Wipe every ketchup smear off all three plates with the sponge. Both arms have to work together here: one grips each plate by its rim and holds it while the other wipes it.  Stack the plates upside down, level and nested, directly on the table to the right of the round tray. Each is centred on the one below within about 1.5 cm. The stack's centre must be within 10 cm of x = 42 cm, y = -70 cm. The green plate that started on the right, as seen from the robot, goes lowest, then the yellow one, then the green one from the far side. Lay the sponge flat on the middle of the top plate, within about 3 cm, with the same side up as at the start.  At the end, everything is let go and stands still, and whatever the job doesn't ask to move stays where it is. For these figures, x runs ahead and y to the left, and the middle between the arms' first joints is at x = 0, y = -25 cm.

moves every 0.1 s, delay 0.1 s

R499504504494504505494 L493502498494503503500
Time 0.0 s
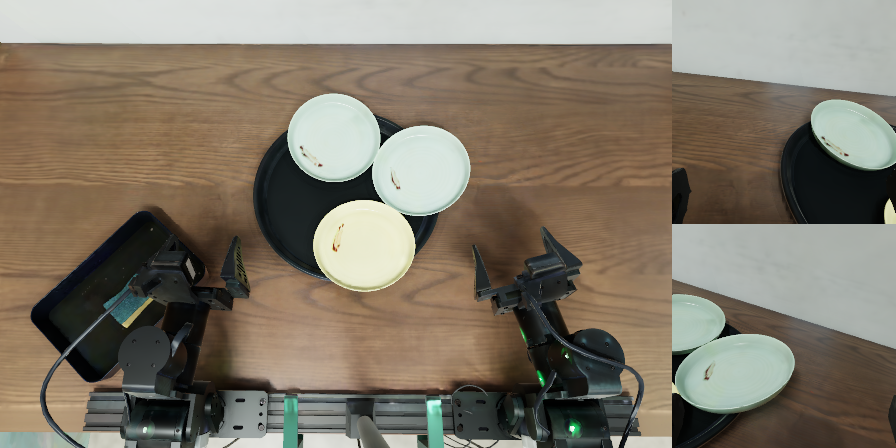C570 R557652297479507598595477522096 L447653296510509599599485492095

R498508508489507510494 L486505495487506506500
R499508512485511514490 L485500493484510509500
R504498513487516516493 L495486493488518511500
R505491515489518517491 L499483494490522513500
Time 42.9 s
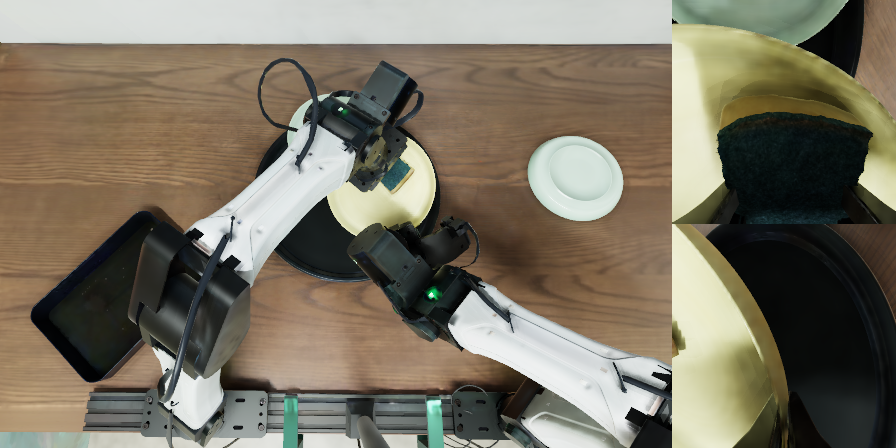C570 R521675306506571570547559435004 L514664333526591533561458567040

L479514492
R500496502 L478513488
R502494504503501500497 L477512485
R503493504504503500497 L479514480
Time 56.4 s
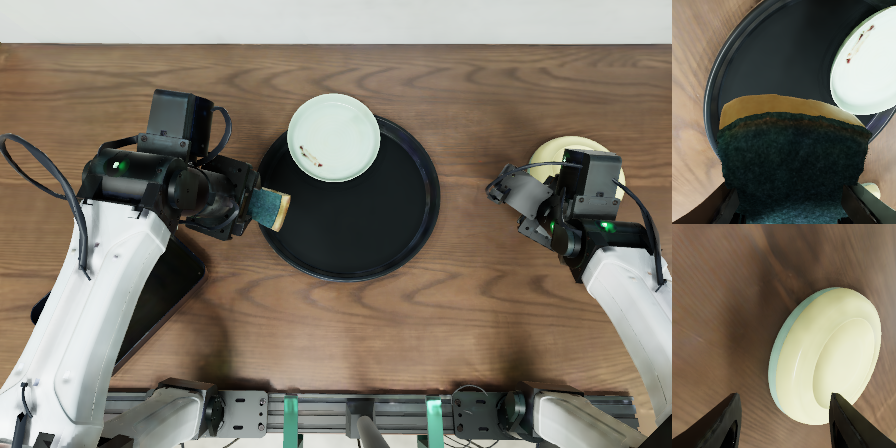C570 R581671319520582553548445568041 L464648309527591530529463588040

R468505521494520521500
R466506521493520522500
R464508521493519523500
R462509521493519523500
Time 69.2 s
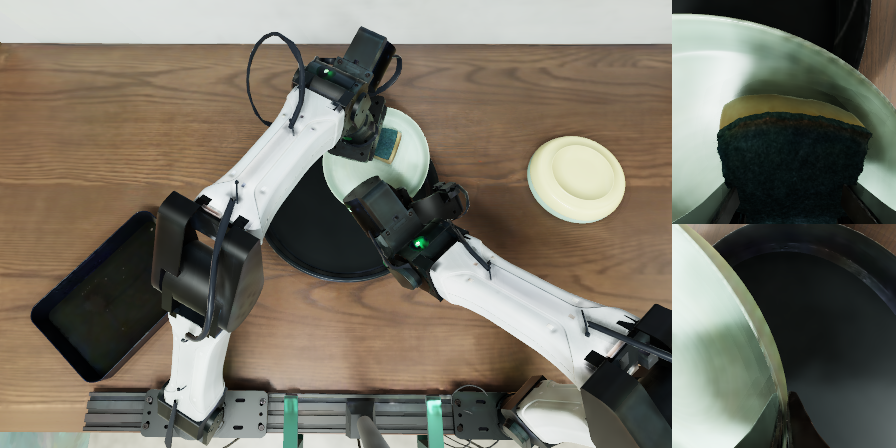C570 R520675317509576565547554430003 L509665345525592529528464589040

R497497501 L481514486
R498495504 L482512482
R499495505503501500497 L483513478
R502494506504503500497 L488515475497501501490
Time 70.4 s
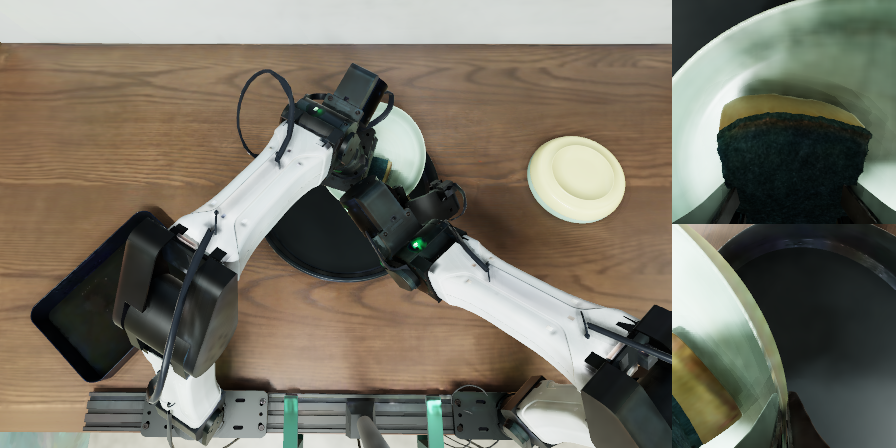C570 R518673319507573567546557433003 L505667333523593528529466589040

R503509493496499498497 L506460505502500497490
R503510493495498498497 L505473504
R503510493496498498497 L504489502
R502508494496498498497 L502501499
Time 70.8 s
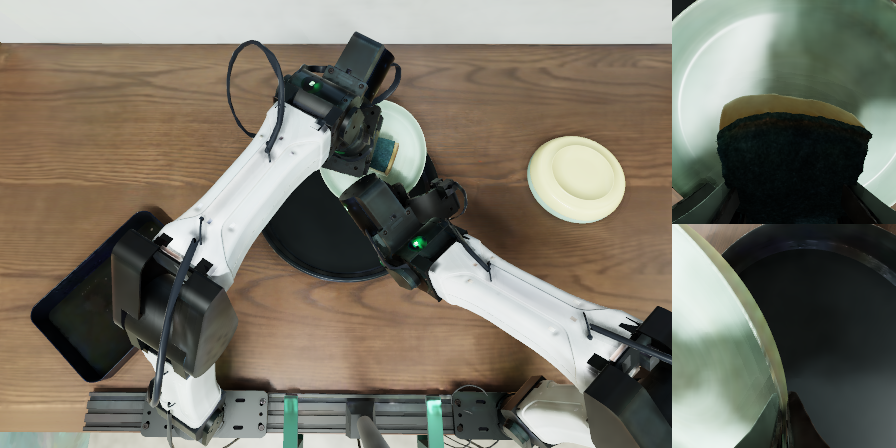C570 R518672319507574567546558432003 L506655334524592531529463588040

R502508495497499498497 L501503498
R502507496 L502501499
R502506498 L502500498
R502506498 L502500499
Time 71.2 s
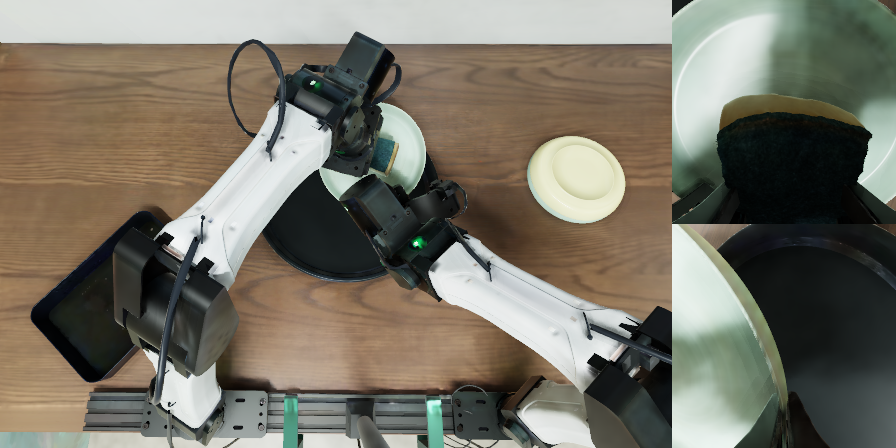C570 R518673318507575566546556432003 L506655334524592530528463589040

R502505498
R502505498
R501504499
R501503499
R500502500
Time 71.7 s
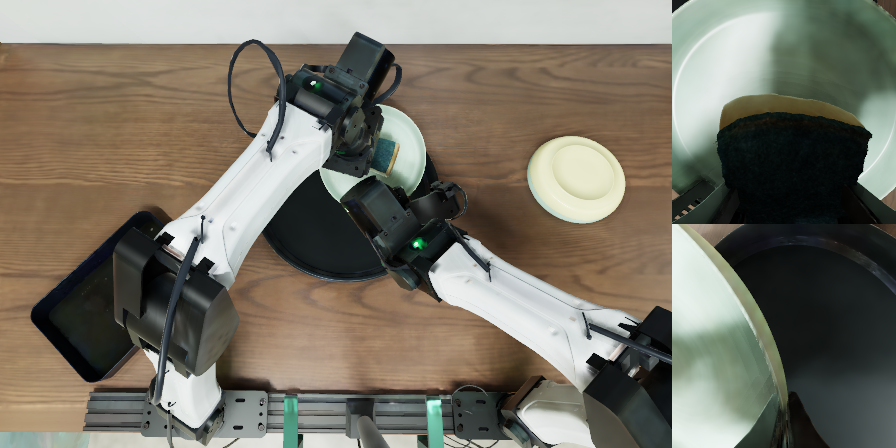C570 R518674318507575566547556431003 L506655334525592530529464589040

R500502500
R500502500
R500502500
R501502500
R500502500
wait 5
R511493503499497493497 L494500498
R521486507498494486497 L488499496
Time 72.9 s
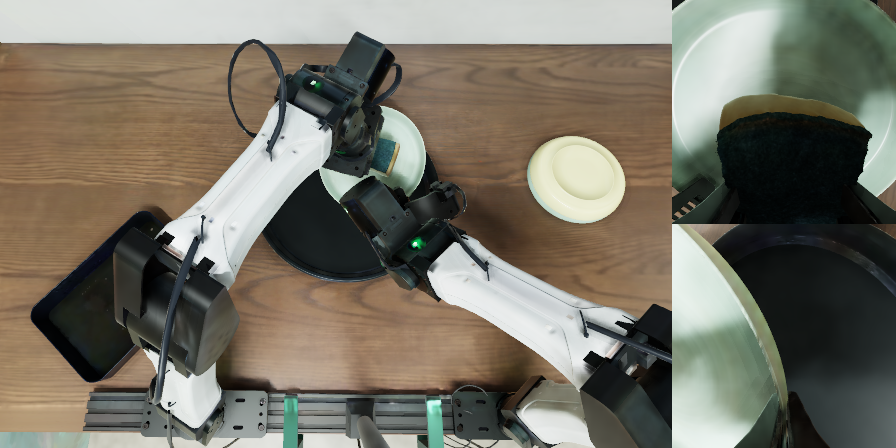C570 R518675317508576565548554431003 L506655334525592530529464589040

R528477513499491481497 L483499493
R526465519501490480497 L479498490
R525459522503488479497 L476492491
R525457522504488479497 L475487493503501499490
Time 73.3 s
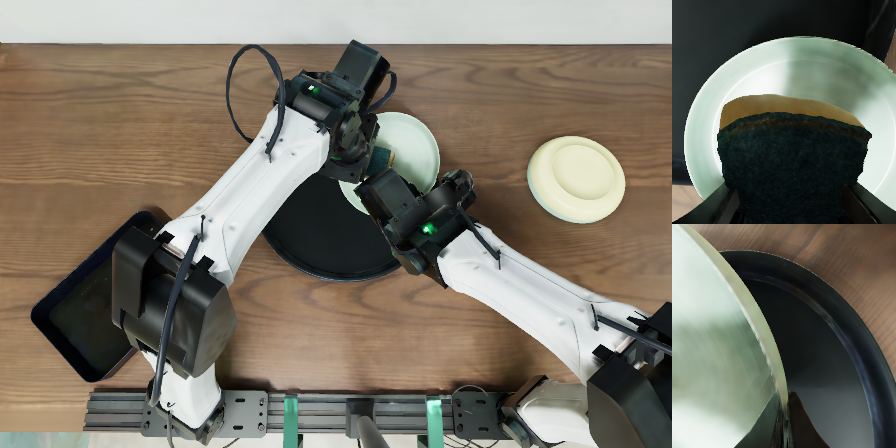C570 R529674318520578559563536431003 L504658332523594527529467590040

R528457521503488478497 L477487493504501499490
R529455520503488478497 L479491492503502499490
R529453520504488478497 L484496492501502501490
R529452519504488478497 L488499492500502502490
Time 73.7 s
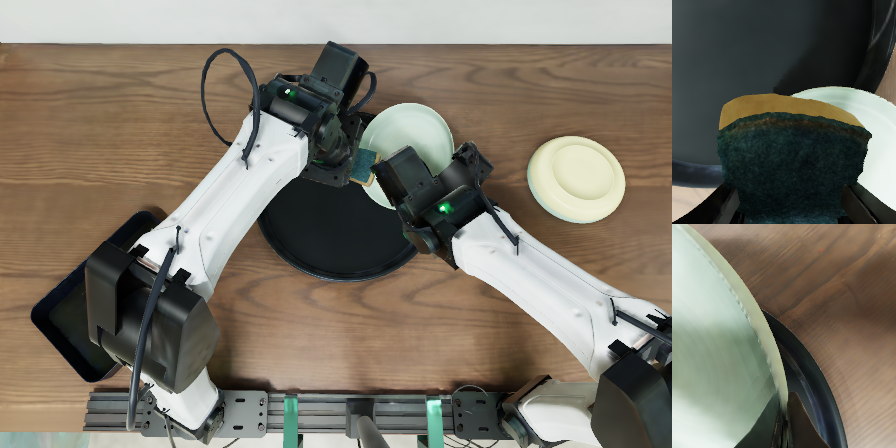C570 R538668322531574559578516439003 L498657330524593527529467590040

R530452519503488478497 L495504490498503504490
R531452518503488477497 L499510487496503505490
R531453518502488477497 L506516488494503507490
R531454517503488477497 L513522489492504509490
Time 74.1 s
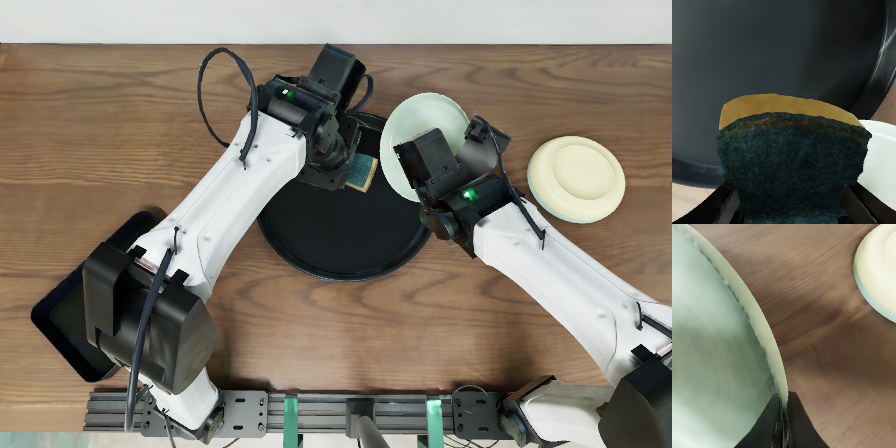C570 R549661326540568561586495449003 L498658328522595523531471591040

R531454519503488477497 L517526492492504511490
R532456516502488476497 L517525494493503511490
R534461514501489475497 L516522495494502510490
R535466511500489474497 L517521496494501510490
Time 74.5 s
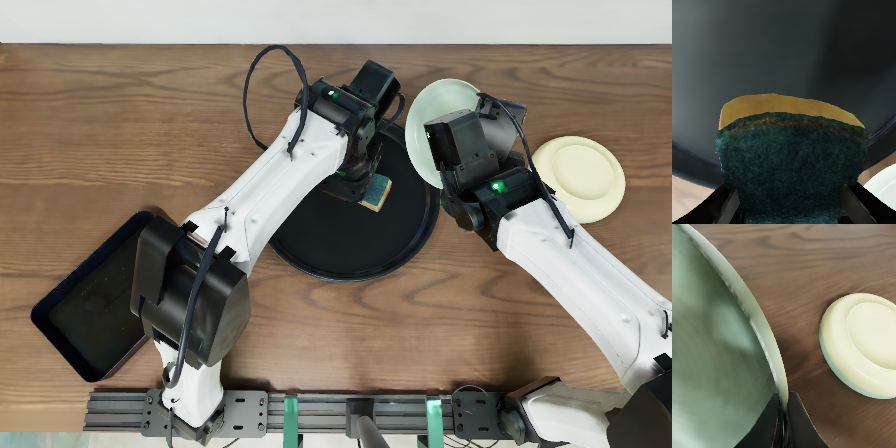C570 R558652332547558567588475460003 L505666324513599511539485591040

R537473508497489473497 L516522496494501510490
R537476506495489473497 L516524496494501510490
R536478507495488473497 L511527497495501509490
R535479507495488473497 L508530498497500507490
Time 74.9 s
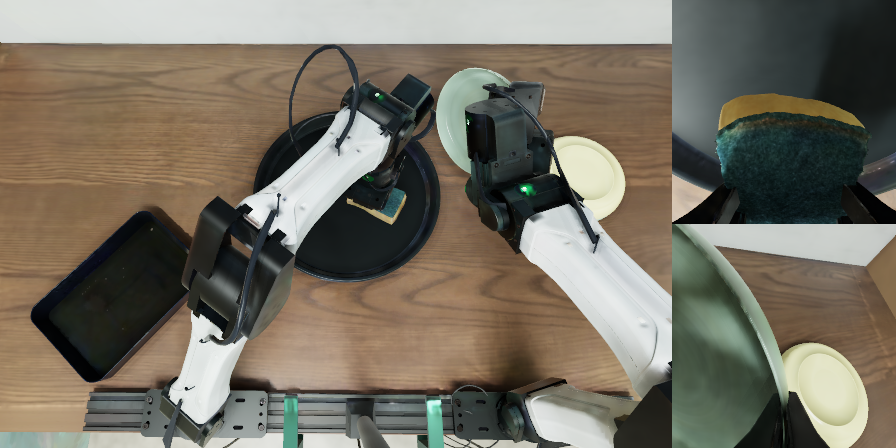C570 R569647337552547571584456467003 L511673321505600502543496590040

R534482507494488473497 L501535500499499505490
R532484508493487473497 L498538501501499504490
R531486509493486474497 L494536499500499504490
R530488510493485474497 L490535495498499505490
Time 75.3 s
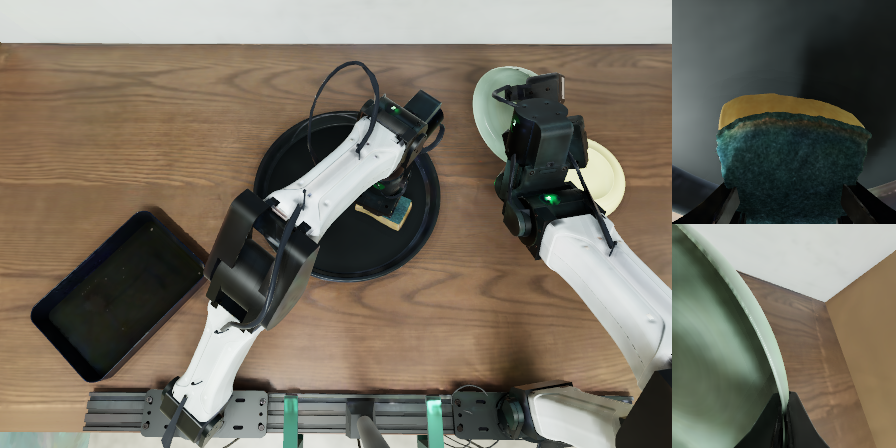C570 R583643341558533575570432476003 L515684322503600500543499590040

R528491511493485474497 L491529495499499505490
R527495513492484474497 L491524496499500504490
R526501515491484474497 L492519496499500504490
R526506516490484474497 L492517496499500504490
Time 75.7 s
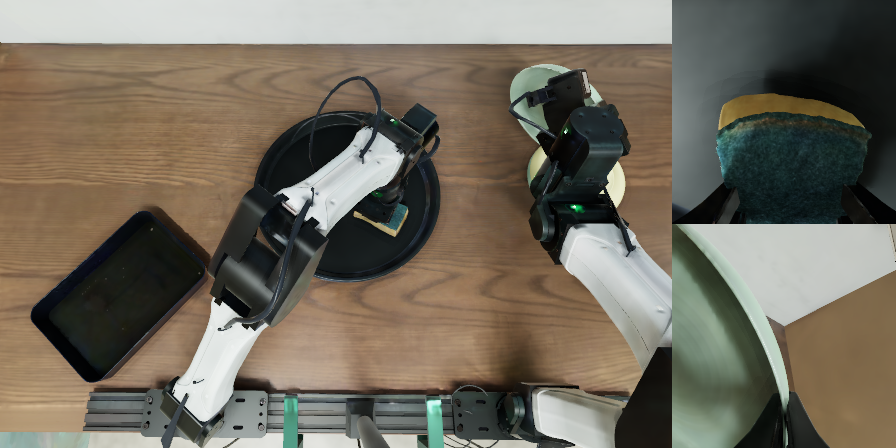C570 R596639344558520579552416483003 L515690321502600499543500590040

R525506517491484474497 L492514496499500504533
R523504518492483475497 L492512496499500504533
R523504518492483475497 L492506496500500504524
R522503518492483475497 L492502496500500504505
